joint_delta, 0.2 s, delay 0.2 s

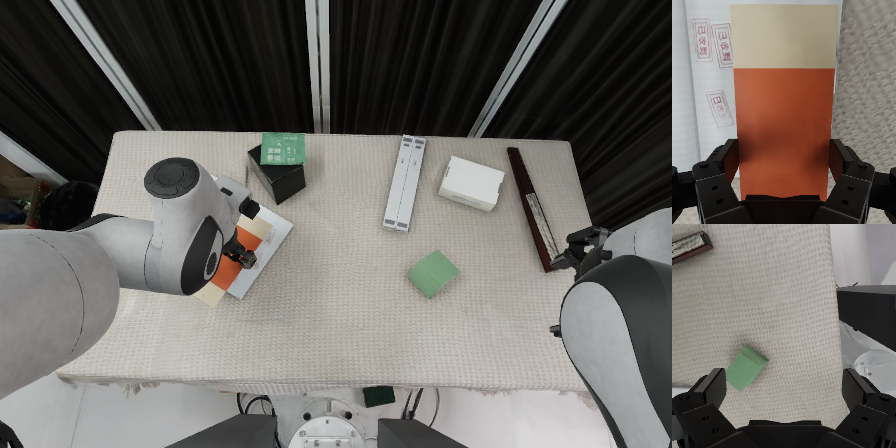R joints -6 -41 -4 -153 -3 112 47, 322 -314 323, 0 0 -100, -98 18 0, 85. L joints -5 8 0 -148 0 155 -21, 439 209 79, -2 0 -100, -49 -87 1, 65. Camera 215 -2 854, 36 0 -93, 3 -100 2

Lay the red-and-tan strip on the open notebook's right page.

L494495499495498507500485
